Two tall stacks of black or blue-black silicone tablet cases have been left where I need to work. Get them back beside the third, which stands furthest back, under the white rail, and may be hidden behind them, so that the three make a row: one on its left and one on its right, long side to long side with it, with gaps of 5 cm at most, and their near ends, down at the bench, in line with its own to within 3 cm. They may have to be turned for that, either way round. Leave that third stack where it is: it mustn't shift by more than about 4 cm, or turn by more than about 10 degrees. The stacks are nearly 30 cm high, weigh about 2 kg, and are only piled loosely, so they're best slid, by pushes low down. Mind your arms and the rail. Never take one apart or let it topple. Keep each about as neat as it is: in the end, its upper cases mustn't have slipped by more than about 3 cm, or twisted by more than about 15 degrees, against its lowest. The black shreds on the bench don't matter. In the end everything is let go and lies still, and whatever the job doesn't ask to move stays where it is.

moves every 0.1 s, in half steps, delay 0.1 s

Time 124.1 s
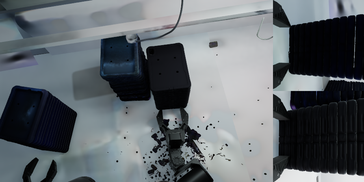C566 R513732326496523597600500504083e557699190 L367733272513531594599500486081e387653193

R502500542e507496552
R502496544
R502494544
R501496540502502499500
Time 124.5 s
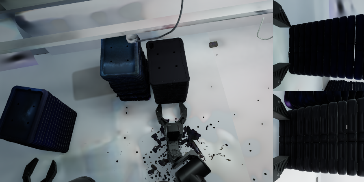C566 R512732334498524597600500502083e557698199 L367733272513531594599500486081e387653193

R502498535
R503498528e512490540
R505496521501502497500e520490540
R505500515
